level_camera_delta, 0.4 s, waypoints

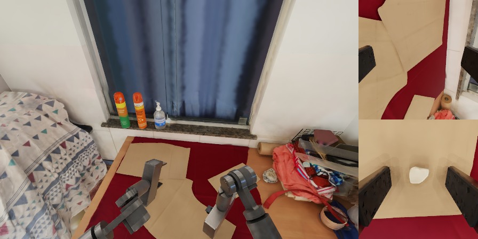R 152 803 298, 1 100 0, 64 0 77, 58. L -89 711 496, 25 64 73, 21 -77 60, 94. Base. Camera 829, 0 61 79, 100 1 0

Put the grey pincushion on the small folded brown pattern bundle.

R498478502501500501536 L500500500500500500501 B500500500
